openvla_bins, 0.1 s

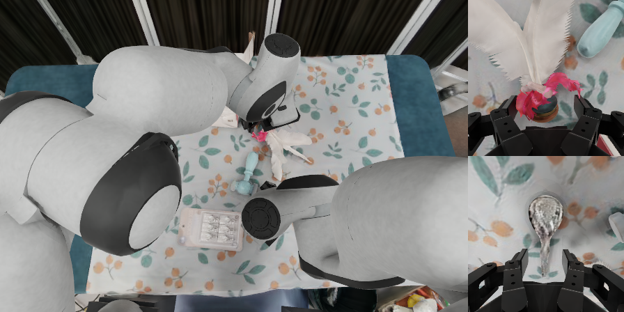R 143 118 819, 30 4 95, -70 -67 26, 44. L 87 -89 893, -2 38 92, -94 31 -15, 72. Camera 844, 0 -36 -93

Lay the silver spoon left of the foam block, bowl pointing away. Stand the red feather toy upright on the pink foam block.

128 129 129 128 128 128 131 128 128 128 128 128 128 216
